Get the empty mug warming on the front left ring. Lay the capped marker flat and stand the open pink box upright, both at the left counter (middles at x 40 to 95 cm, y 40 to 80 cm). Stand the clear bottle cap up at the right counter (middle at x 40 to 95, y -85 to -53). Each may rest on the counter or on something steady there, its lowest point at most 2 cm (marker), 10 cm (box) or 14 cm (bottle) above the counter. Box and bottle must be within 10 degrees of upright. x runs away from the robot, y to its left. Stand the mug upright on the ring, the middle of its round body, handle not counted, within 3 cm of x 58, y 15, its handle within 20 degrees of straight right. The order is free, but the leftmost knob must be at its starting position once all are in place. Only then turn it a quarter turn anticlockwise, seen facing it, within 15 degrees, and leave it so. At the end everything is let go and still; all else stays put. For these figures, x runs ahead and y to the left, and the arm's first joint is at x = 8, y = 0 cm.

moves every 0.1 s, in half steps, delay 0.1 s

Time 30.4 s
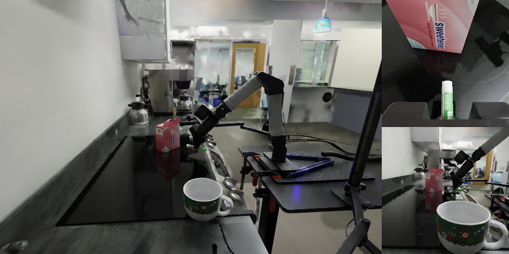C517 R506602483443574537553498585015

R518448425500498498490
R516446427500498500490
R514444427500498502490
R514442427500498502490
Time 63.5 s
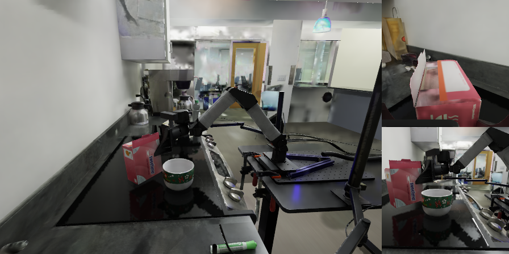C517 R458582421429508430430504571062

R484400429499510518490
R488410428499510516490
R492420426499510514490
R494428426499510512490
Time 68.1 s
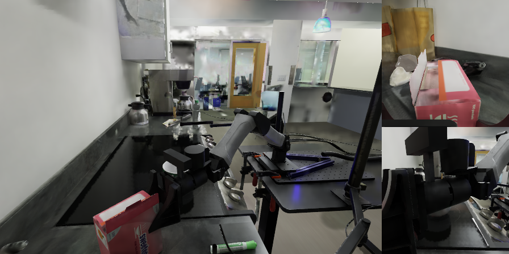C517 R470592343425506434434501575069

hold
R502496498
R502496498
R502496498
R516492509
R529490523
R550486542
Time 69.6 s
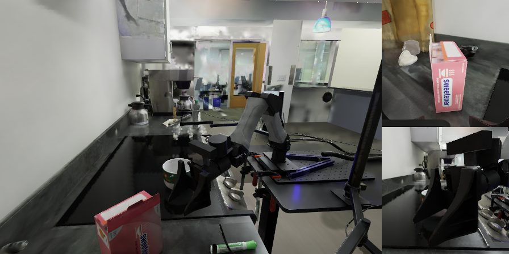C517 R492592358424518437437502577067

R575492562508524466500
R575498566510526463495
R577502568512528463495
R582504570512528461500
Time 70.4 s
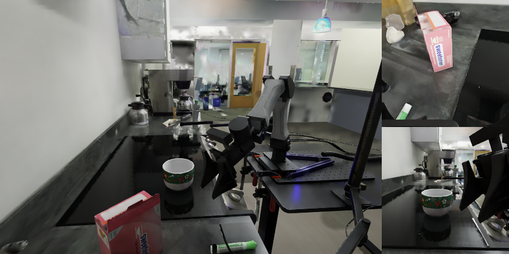C517 R514591372424549457455509589062

R590516578516528461500
R592514580516528461500
R592510578514528461500
R590506578514528463500
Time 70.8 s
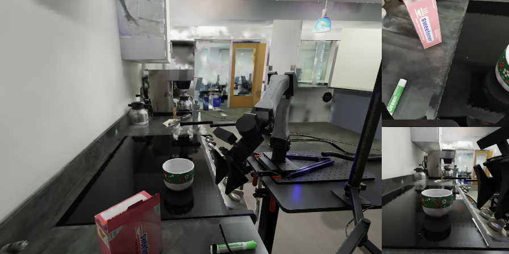C517 R528594382432568472468507595062

R588504576514528463500
R588498572512528465500
R585494568512528465500
R575496564510528469500
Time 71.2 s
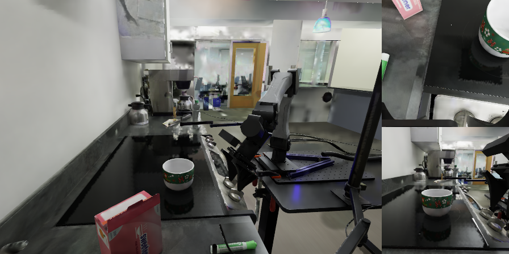C517 R541597392445582487480503598062

R563504559509528472500
R534520542503520480500
R509532526499514488500
R501526512496510494500
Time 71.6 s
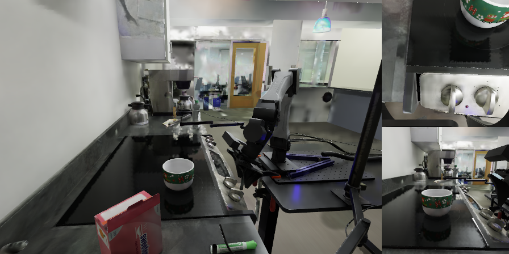C517 R547599398453588496488499599062

R493538510496508496500
R490542506496506498500
R488538505494504500500
R488534503494504500500
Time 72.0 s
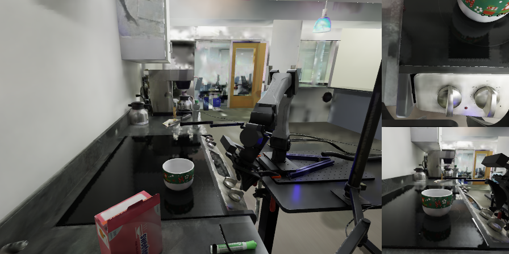C517 R546605399455589498491498600062

R490528502494502500500
R490524500494502502500
R494522504
R494520504
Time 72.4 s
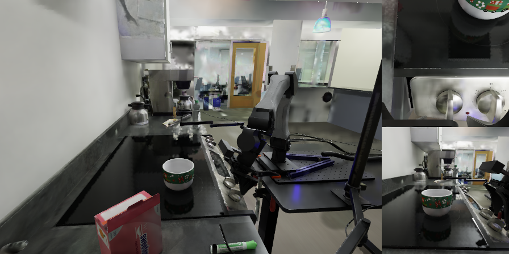C517 R545607399455589497492499600062

R492522506
R492524506
R494526508
R498520506
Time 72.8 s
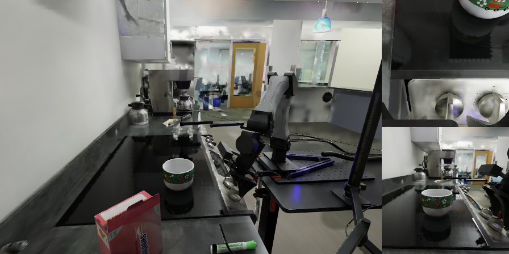C517 R544610400454589497492499600062

R498512506
R498508504
R498506504
R500506506
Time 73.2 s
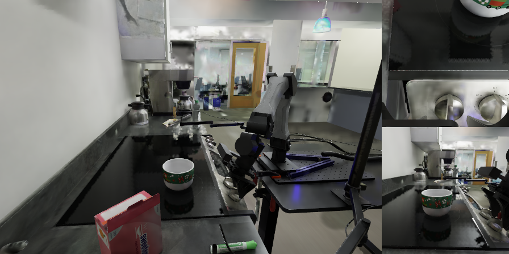C517 R543611400454589497492499600062

R500506506
R500506506
hold
R498496498
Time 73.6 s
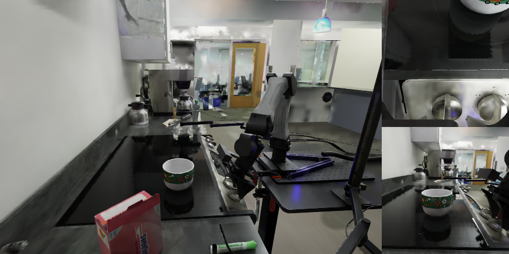C517 R544612401455589497492500600062

R500494496
R500494498
R500496500
R500496500
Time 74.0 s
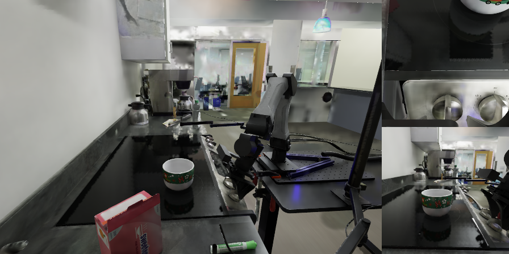C517 R543612400455589496492500600062

R500496500
R500494500
R500494500
R500494500
R500496500
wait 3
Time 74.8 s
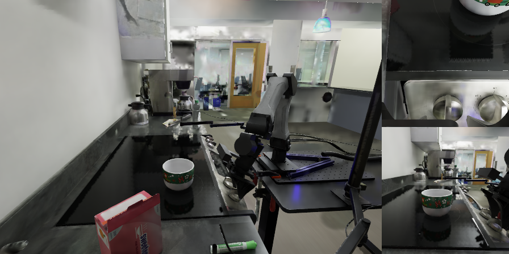C517 R543612400454589496492501600062

R502500502500500498460
R502500502500500498460
R502500500500500498460
R500500502500500500472
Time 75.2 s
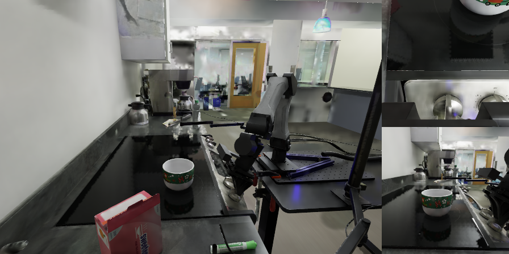C517 R543612400454589496492501600020

R500500498500500500489
R500500498500500500489
R500500498500500500489
R502500498506488500490
R504500496512478499490
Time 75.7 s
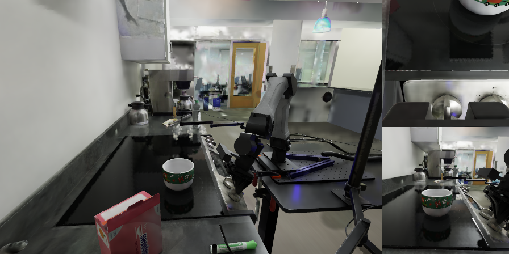C517 R543612401455589496492501600011

R504500496516468501490
R504500496520462501490
R504500496524458503490
R504500496528454503490
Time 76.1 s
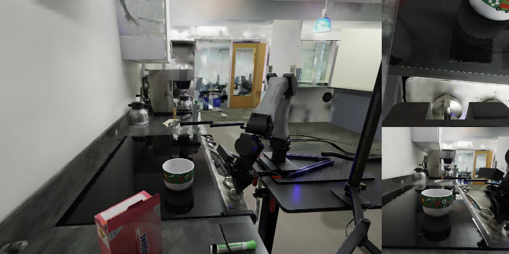C517 R544612401454589495481496598011

R502500496530452501490
R502500496530452501490
R502500496528452501490
R502500496528452501490
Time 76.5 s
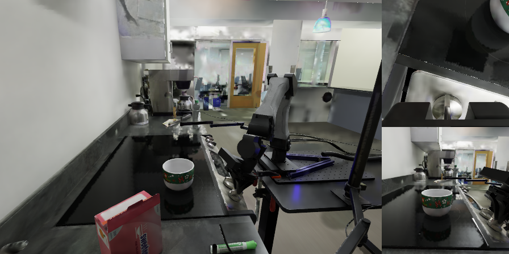C517 R544612401454589495459484590011

R502500496528450501490
R502500496530450501490
R502500496530450501490
R502500496530450501490
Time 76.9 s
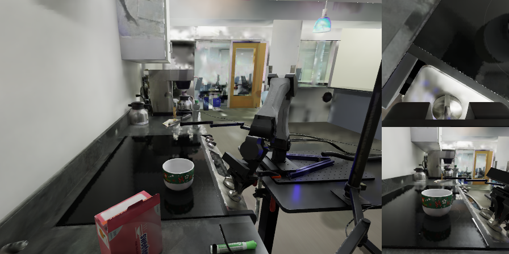C517 R544612401454589495441474576011

R502500496530450503490
R502500496532448502490
R502500496532448502490
R502500496532450502490
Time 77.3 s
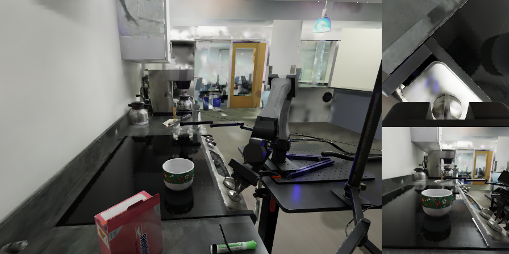C517 R544612401454589495426465557011

R502500496530450501490
R502500496530450503490
R502500496530450503490
R502500496530448503490
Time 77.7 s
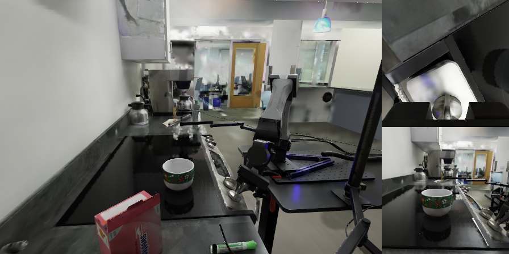C517 R544612402455589495417460538011

R502500496530450503490
R502500496528454503490
R502500496526456503490
R502500496526456505490
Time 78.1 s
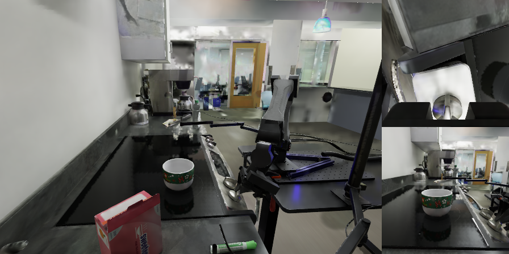C517 R544612402456590496411457515011

R502500496520466503490
R502500496514478503490
R502500494508488504490
R502500494506492502490
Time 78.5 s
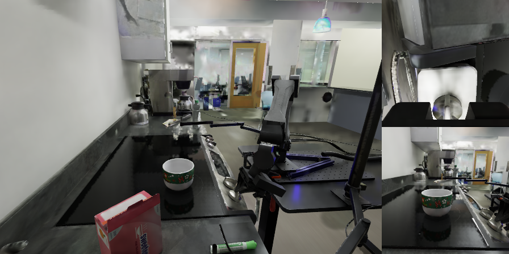C517 R544612402456590496410456499011

R502500494506494502527
R502500494506494502527
R502500496504496502524
R498502498
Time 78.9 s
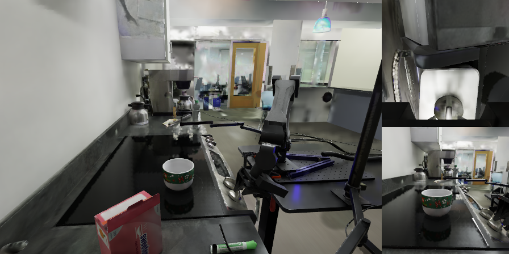C517 R545612401456590496411456494039

R492502502
R494502502
R494502502
R498504502
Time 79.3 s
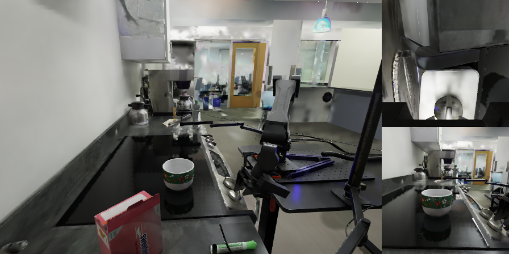C517 R545611401455589496411455494037

R500506502
R500504502
hold
hold
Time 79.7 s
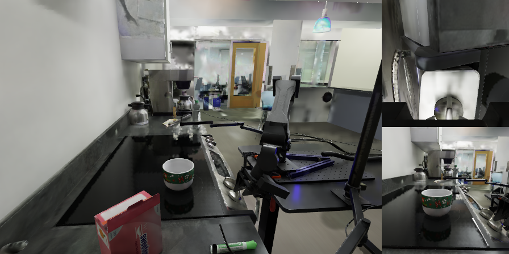C517 R545612401455589497411455494037

R506488502
R514476501
R522456503
R528438503
R532422498494500502500
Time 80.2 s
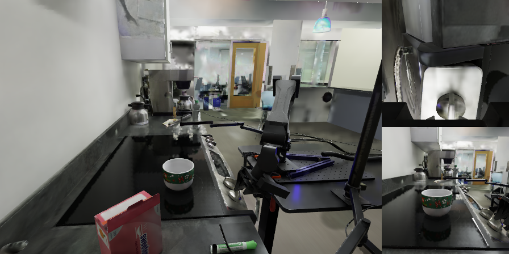C517 R546611403456590499410457493037

R532416498494500504500
R526428503494502502500
R524442507
R518464509
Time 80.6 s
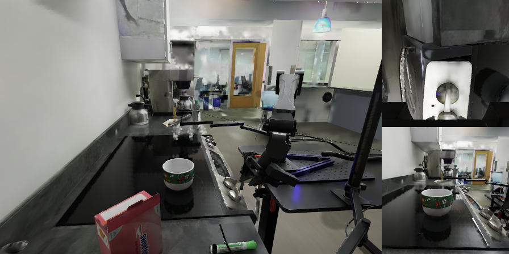C517 R550600402455589497411455494037

R512474507
R508480504
R506480500
R504480498494500504500
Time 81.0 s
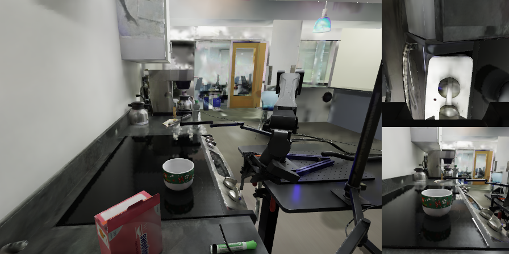C517 R551600403457590499410457493037

R504480496494500504500
R502482496494500504500
R502490498
hold
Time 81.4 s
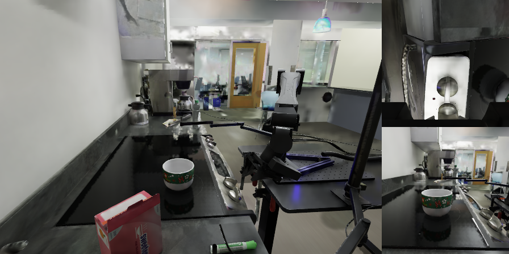C517 R552597402455589497411455494037

hold
hold
hold
hold
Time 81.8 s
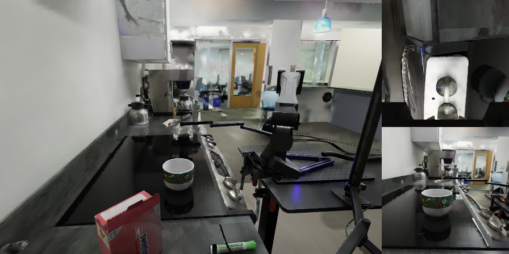C517 R552597402455589497411454495037

hold
hold
hold
hold
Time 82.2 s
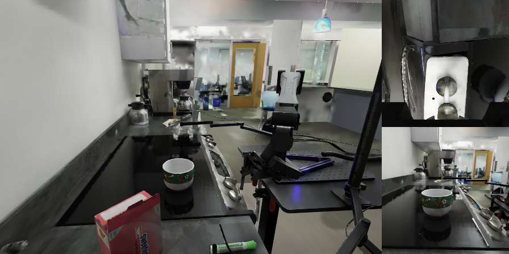C517 R552597402455589497411454495037

hold
hold
hold
hold
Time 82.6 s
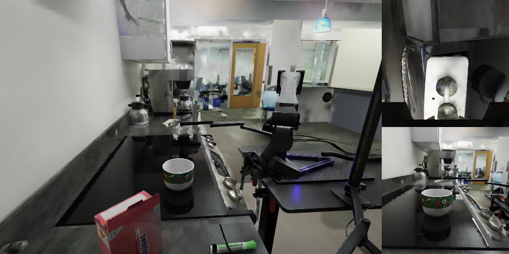C517 R552597402455589497411454495037

done
